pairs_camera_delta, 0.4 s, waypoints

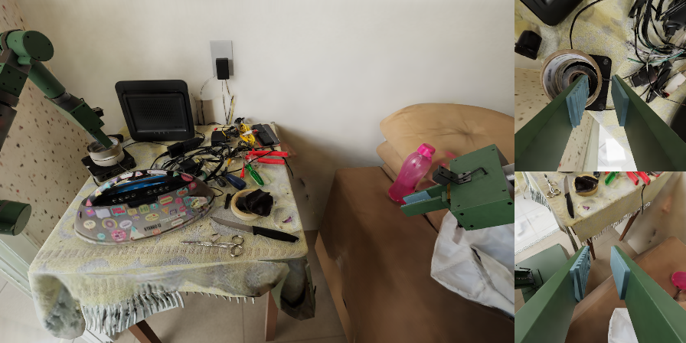R 310 67 492, -55 39 74, 51 -55 66, 24. L -454 -91 725, 17 58 79, 80 39 -46, 28. Base. Head 0 40. Camera 509, 0 -77 -64

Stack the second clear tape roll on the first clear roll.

R: position x=+0 y=+0 z=+0 rotation rx=+0.0 ry=+0.0 rz=-0.1 grip=-1 | L: position x=-10 y=-15 z=-69 rotation rx=+0.0 ry=+0.1 rz=+0.0 grip=-1 | base forward=+0 left=+0 turn_left=+0.0 | head pan=+0.0 tilt=-0.1
